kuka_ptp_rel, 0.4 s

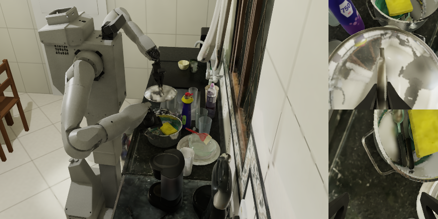R joints -46 -72 73 134 2 -28 57, 342 -146 177, 4 37 -93, 88 43 21, 89. L joints 58 102 -86 -139 53 28 22, 324 276 230, 29 -51 -81, -88 -48 0, 13. Camera 646 -1518 1281, -14 81 -56, 99 16 0

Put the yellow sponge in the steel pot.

R: PTP_REL {A1 1.84, A2 -5.80, A3 -0.49, A4 1.86, A5 -2.44, A6 3.52, A7 -4.35}
R: GRIP(90.0)
L: GRIP(0.0)
